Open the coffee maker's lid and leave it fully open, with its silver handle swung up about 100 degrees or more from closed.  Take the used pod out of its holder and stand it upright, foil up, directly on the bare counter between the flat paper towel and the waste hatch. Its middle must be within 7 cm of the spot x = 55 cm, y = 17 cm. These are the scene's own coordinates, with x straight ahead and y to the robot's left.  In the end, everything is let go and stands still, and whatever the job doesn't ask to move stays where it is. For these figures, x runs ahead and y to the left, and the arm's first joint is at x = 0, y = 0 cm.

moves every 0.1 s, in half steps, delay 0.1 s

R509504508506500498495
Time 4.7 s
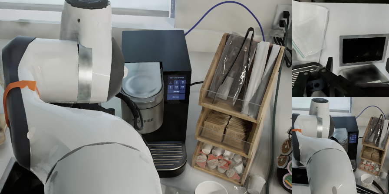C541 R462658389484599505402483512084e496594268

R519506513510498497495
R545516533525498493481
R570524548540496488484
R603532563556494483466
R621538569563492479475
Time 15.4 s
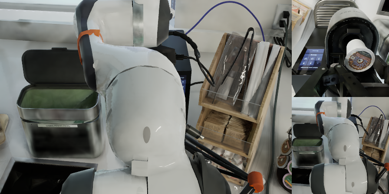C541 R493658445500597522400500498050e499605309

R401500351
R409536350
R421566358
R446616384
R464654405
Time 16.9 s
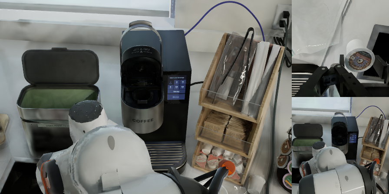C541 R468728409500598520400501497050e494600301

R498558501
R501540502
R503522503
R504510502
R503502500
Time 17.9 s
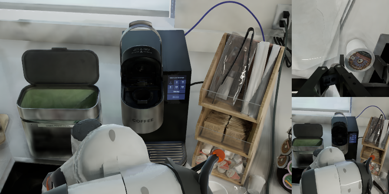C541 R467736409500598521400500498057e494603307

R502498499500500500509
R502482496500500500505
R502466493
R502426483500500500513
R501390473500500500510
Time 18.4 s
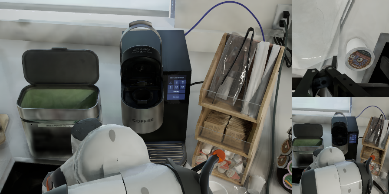C541 R467734410500598522400500498073e494602305

R502386467497500500511
R498396463
R497432464
R498466468494496502500
R496490473494496502500
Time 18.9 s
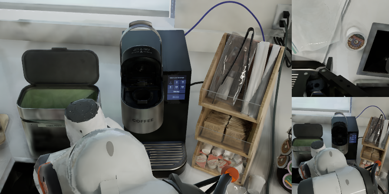C541 R468718408502597523400502500084e495598295

R497500477494496502500
R496500480494496502500
R495498484495496504500
R496494485
R498494488
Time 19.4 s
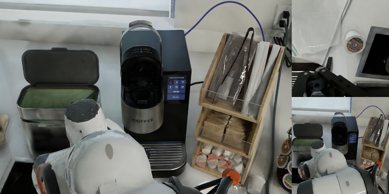C541 R467719406500598521400500498084e495598294

R502494493
R505496496
R504500499
hold
hold
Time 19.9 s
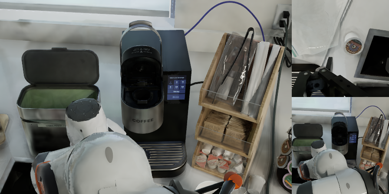C541 R468718405500598521400500498084e495597293

hold
R498500504
R498500504
R498500504
R498500504
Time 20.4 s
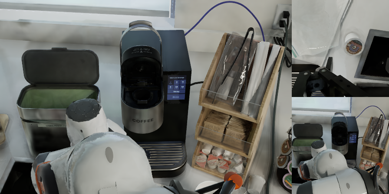C541 R468718405500598521400500498084e495597292

R498500504
R498500504
R498500504
R498500504
R498500504
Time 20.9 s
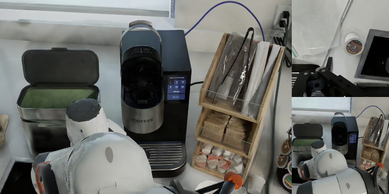C541 R468718405500598521400500498084e495597292

R498500504
R498500504
R498500504
hold
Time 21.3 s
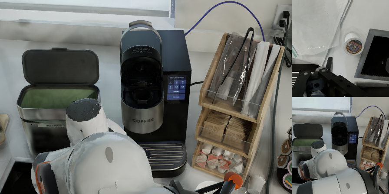C541 R468718405500598521400500498084e495597292

done
